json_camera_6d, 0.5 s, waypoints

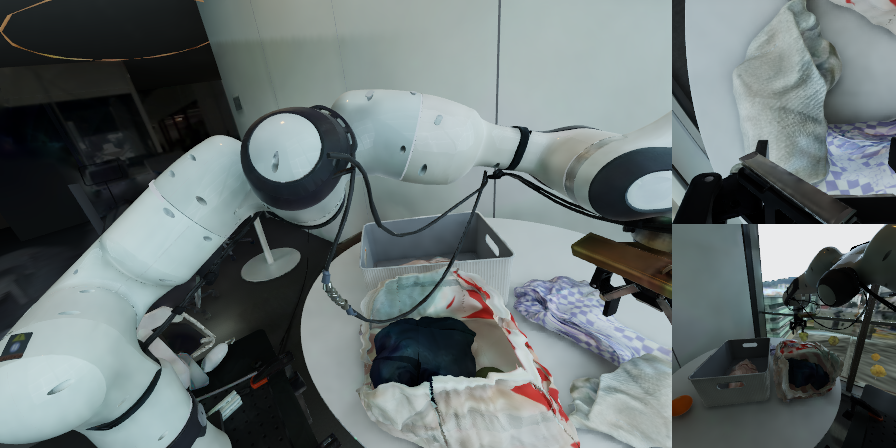R 483 174 433, 17 90 40, -25 -35 90, 88. Camera 564, -20 -90 -39
{"arm": {"position": [0.483, 0.174, 0.433], "rotation": [-0.954, 0.254, -0.163, -0.248, -0.352, 0.903], "gripper": 0.088}}

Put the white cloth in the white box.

{"arm": {"position": [0.508, 0.259, 0.472], "rotation": [-0.948, 0.276, -0.156, -0.248, -0.340, 0.907], "gripper": 0.088}}
